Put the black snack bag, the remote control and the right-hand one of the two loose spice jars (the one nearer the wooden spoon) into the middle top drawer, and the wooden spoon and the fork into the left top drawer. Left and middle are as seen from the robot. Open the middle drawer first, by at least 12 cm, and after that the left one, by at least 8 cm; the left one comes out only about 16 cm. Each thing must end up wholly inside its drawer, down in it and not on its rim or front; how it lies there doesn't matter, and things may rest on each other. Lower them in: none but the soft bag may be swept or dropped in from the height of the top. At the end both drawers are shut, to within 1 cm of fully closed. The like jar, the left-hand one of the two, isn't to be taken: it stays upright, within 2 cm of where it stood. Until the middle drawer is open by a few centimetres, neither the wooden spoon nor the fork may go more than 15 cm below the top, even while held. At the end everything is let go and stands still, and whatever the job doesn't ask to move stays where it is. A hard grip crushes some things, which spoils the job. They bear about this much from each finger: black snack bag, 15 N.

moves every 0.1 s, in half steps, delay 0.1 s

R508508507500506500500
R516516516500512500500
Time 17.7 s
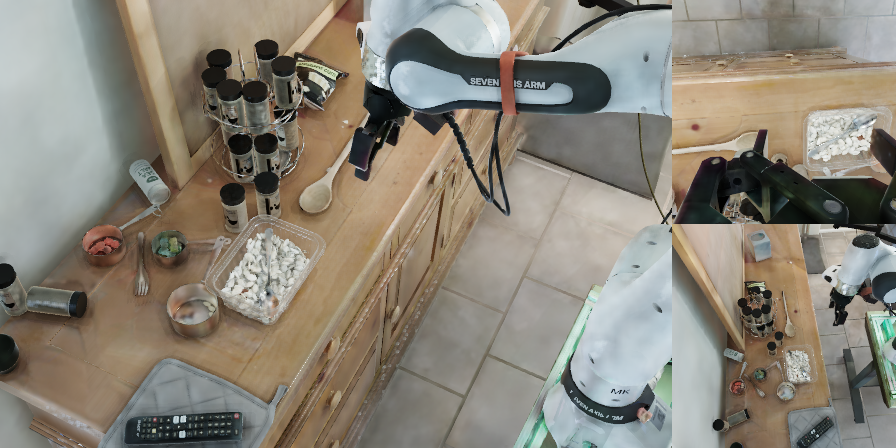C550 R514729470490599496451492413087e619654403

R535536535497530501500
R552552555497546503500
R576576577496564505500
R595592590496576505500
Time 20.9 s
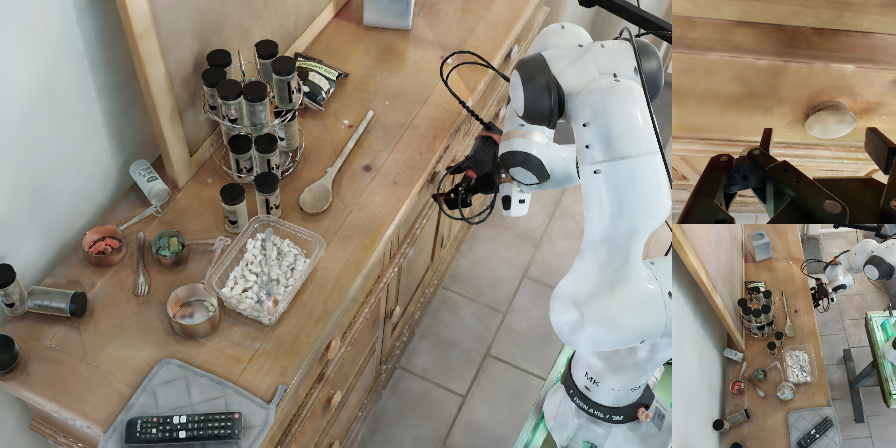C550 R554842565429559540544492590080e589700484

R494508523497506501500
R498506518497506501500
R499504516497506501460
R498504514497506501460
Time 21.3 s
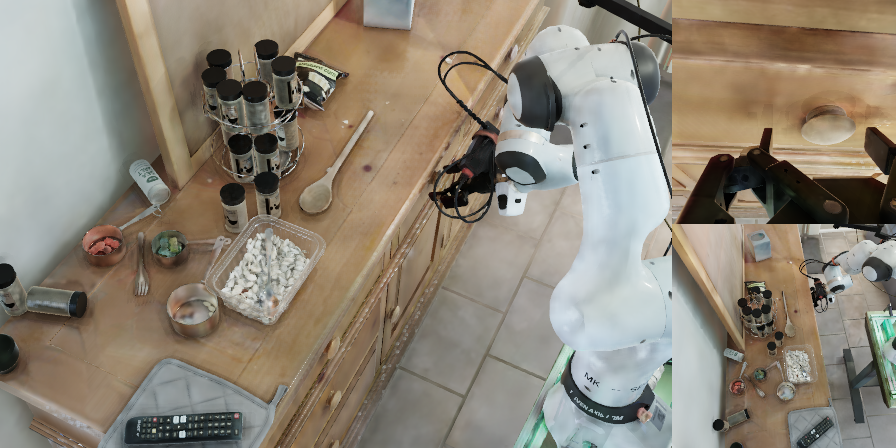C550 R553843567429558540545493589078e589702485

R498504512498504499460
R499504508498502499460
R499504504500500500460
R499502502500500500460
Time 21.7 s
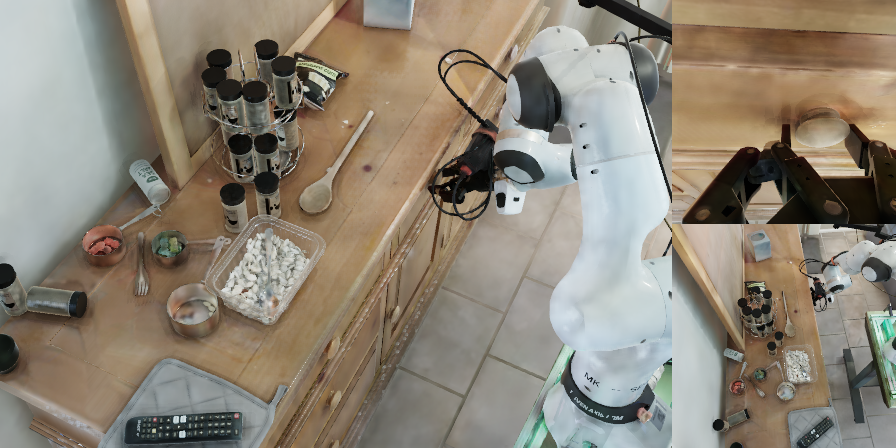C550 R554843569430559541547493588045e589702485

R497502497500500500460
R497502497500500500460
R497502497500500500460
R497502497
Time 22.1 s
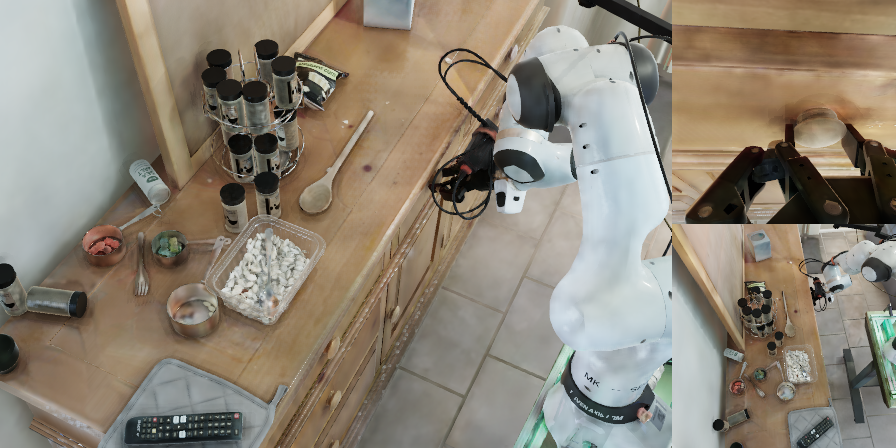C550 R554843569430559541547493588045e589702485

R497502497
R497502497
R509504490499500497490
R523504482497500495490
R553504467495500490490
R583504451492500485490
R621504432488500479490
R649504416485502474490
R668504405485502470490
R674502403485502470490
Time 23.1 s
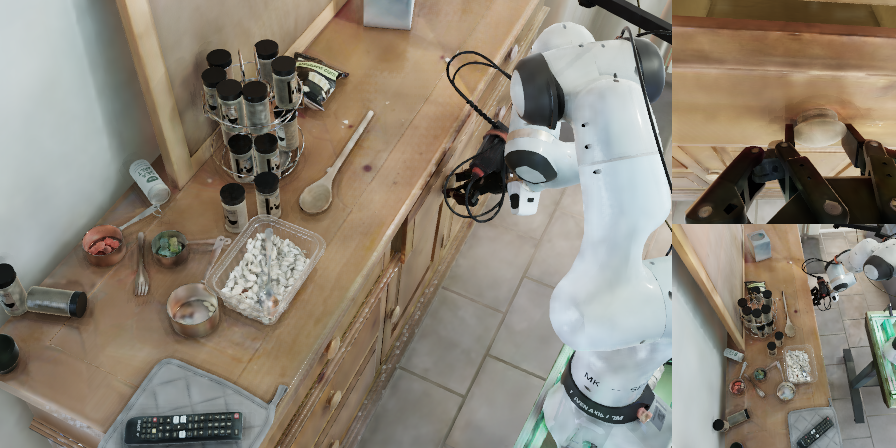C550 R566843563435565539546493589045e591698484

R675502401485504470490
R673502403485504470490
R670502404485504470490
R668502405484504472490
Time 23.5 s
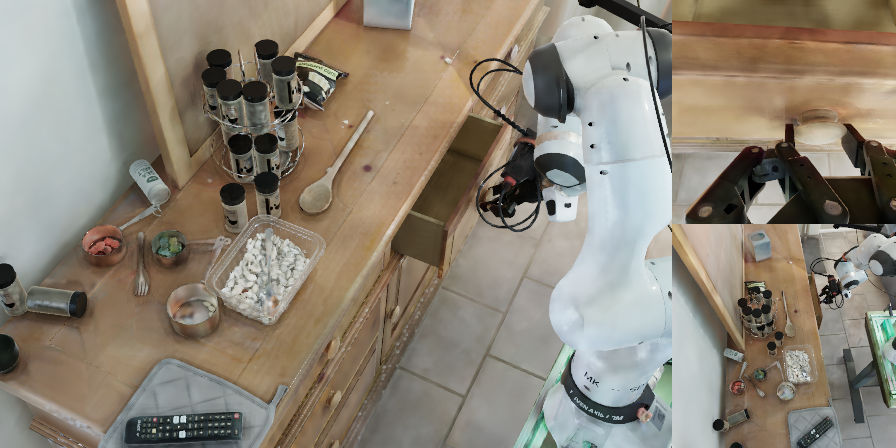C550 R586843552444575535546493589045e594692481

R660500409484504472490
R654500413485504474490
R632500425488504479490
R610500435489504482490
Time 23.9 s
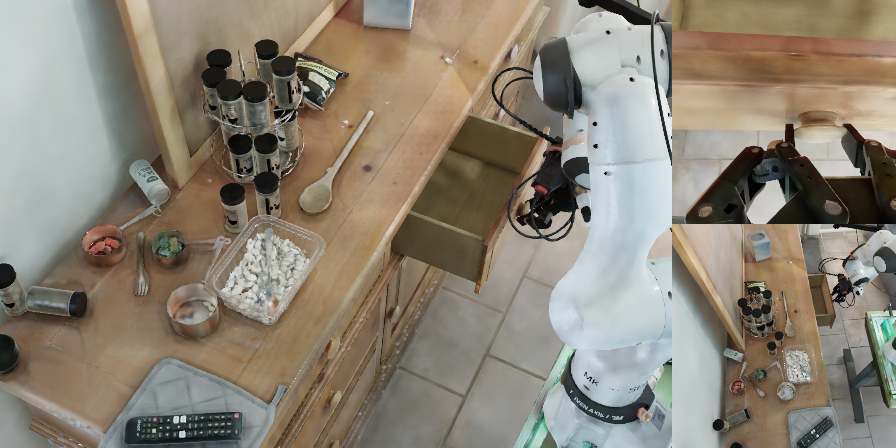C550 R604844543453582531545493589045e596689479

R589500447492504487490
R574500453493502489490
R557500462494502492490
R546500469496502494490
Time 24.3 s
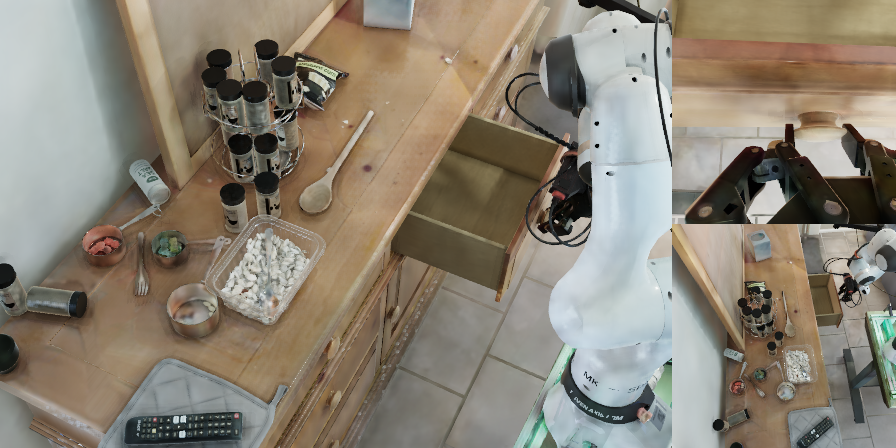C550 R611844539456585529545493589045e598687479

R538500473496502494490
R533500475497502495490
R533500475497502495490
R533500475497502495490
R533500475497502495490
R533500475497502495490
R533500475497502495534
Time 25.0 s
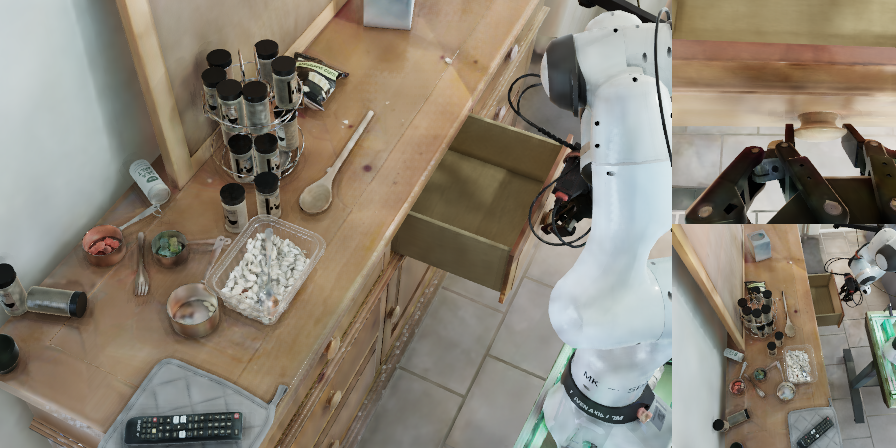C550 R612844539456585529545493589045e598687478

R533500475497502495534
R533500475497502495534
R523498476498500499527
R506476475499496497519
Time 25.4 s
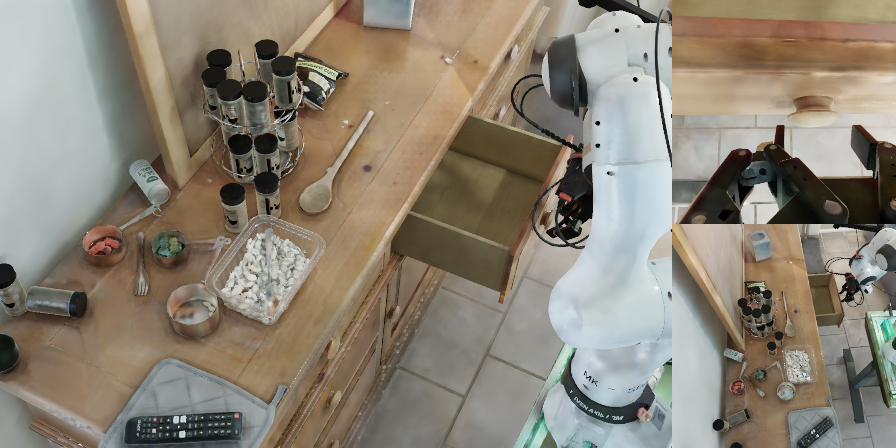C550 R617844537460587529547492588069e599687478

R496456473499490496510
R485418470500480487500
R476384465500472481500
R454352454499458472500
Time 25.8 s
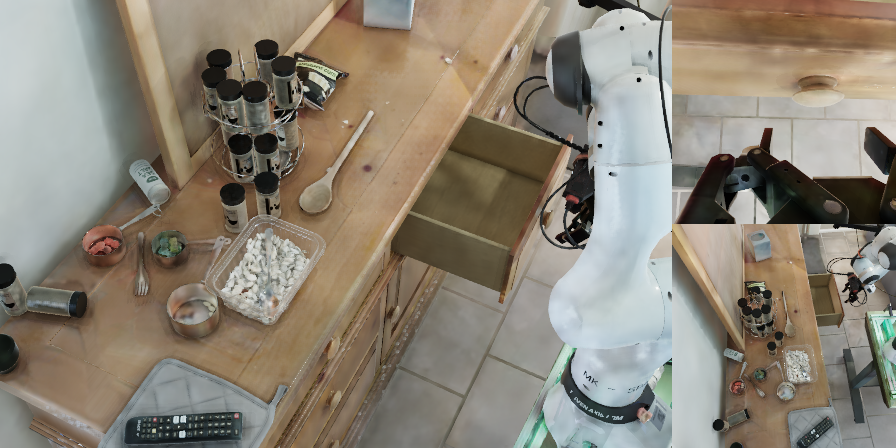C550 R620839534463590525540491591079e598681473

R434334443496448467500
R413322438497440465500
R406328440498440468500
R418368448500456479500
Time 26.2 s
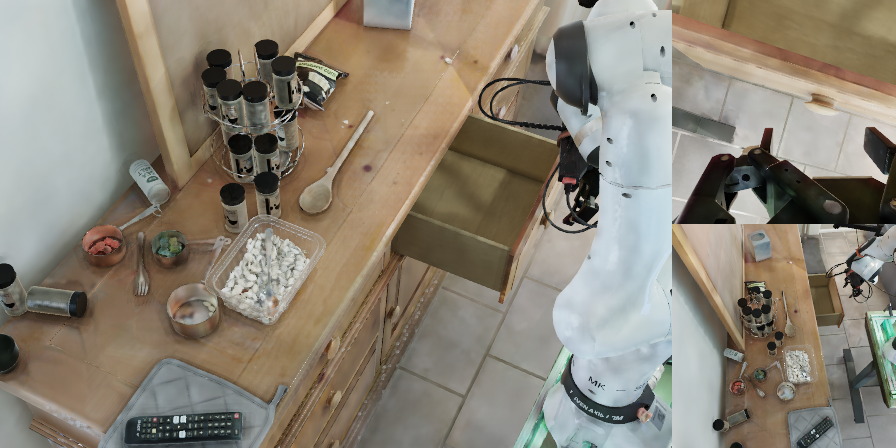C550 R613817530478597513510489599079e595667457

R407380470504458489500
R398384490504458493500
R376400525508456494500
R350416548511454499500
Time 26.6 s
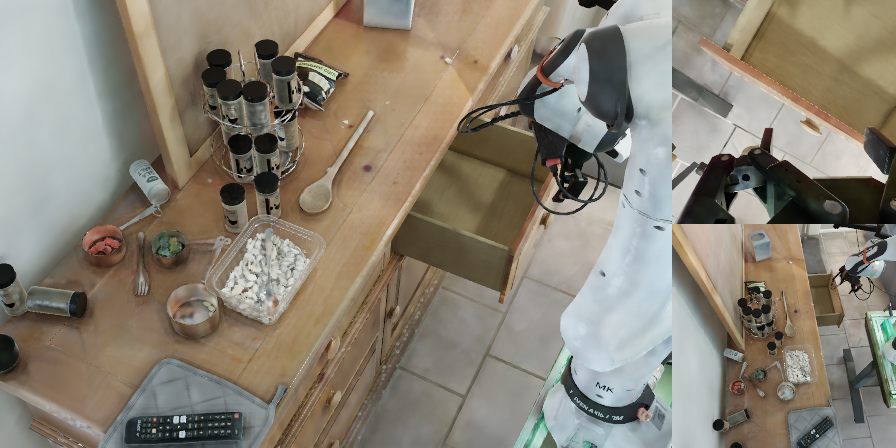C550 R600800531484598512486486598079e596657441

R335442560508454501500
R334462572507454498500
R335476581506452496500
R337488586506452496500
